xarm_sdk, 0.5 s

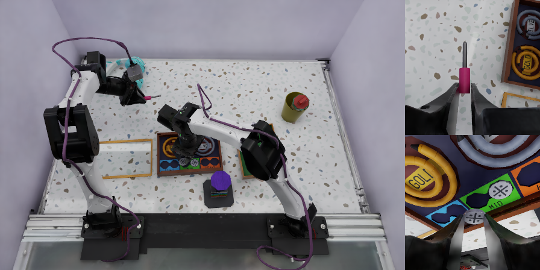R 231 77 47, 5 -1 -100, -50 -86 -1, 29. L 429 227 145, 23 -83 -51, -96 -27 2, 14. Camera -170 24 964, 48 -1 -88, 0 -100 1
right.set_servo_cartesian([231.4, 77.4, 46.8, -179.2, -3.0, -30.2])
right.set_gripper_position(284)
left.set_servo_cartesian([428.9, 226.7, 144.6, 177.8, -59.2, -72.1])
left.set_gripper_position(134)

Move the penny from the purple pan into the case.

right.set_servo_cartesian([231.3, 75.1, 40.2, -179.7, -1.9, -29.7])
right.set_gripper_position(0)
left.set_servo_cartesian([428.9, 226.7, 144.6, 177.9, -59.3, -72.3])
left.set_gripper_position(0)
